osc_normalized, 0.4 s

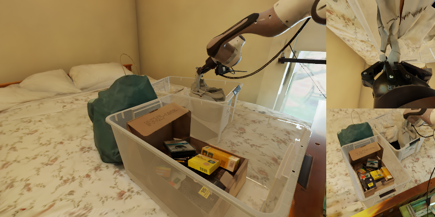R 817 -103 190, 71 0 -71, 0 100 -1, 13. Camera 168 783 441, 68 -60 -42, -66 -75 -1

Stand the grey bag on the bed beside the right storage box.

[-0.036, -0.010, 0.472, -0.006, -0.024, -0.004, 0.99]
